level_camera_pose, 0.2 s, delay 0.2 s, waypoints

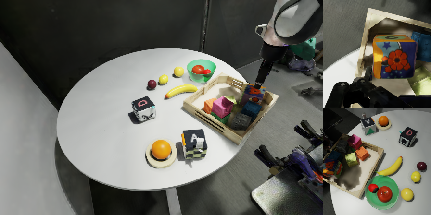R 359 419 516, 0 100 -1, -57 0 -82, 88. Camera 547, -6 72 70, 100 9 0
R590605379500600499443500418088

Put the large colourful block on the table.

R589606380500600500443500418088
